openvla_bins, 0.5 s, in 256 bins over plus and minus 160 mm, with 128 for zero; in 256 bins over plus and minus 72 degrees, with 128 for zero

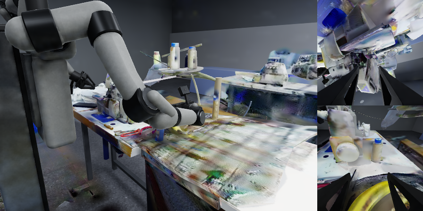R 77 14 983, -51 -7 86, 85 -19 49, 73. L -386 -114 1183, 74 45 50, -22 -54 81, 39. Camera 388, 0 -96 -28

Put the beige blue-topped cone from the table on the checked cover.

119 116 168 122 130 127 210 128 128 128 128 128 128 113
